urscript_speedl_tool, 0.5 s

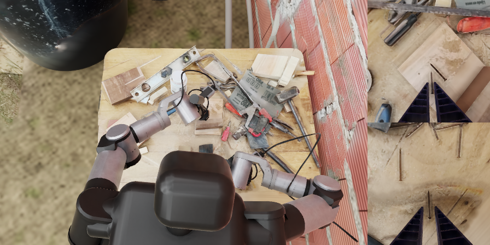R 248 1282 180, 21 97 15, 58 0 -81, 20. L 94 1265 462, 32 89 33, 71 0 -70, 11. Camera 1302, 1 95 30, 100 -1 0

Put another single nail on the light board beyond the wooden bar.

speedl(in_tool([0.003, -0.001, 0.006, 0.00, 0.00, 0.01]), a=5) # right
rq_move(255) # right
speedl(in_tool([0.001, 0.001, -0.002, 0.00, 0.00, 0.00]), a=5) # left
rq_move(231) # left
